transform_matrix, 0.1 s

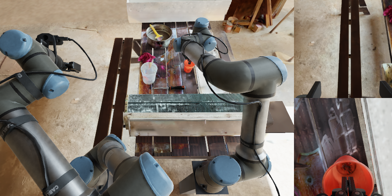R 729 -284 90, 0 -1 -100, -26 -97 0, 5. L 378 364 416, 48 -1 -88, -1 -100 0, 87. Camera -122 24 997, 52 0 -85, -1 -100 0
right matrix: 0.965 -0.262 0.000 0.729 -0.262 -0.965 -0.005 -0.284 0.002 0.005 -1.000 0.090; gripper: 0.005
left matrix: 0.879 -0.007 0.478 0.378 -0.005 -1.000 -0.005 0.364 0.478 0.002 -0.879 0.416; gripper: 0.087

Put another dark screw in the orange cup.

right matrix: 0.965 -0.263 -0.002 0.728 -0.263 -0.965 -0.005 -0.285 0.000 0.005 -1.000 0.062; gripper: 0.000
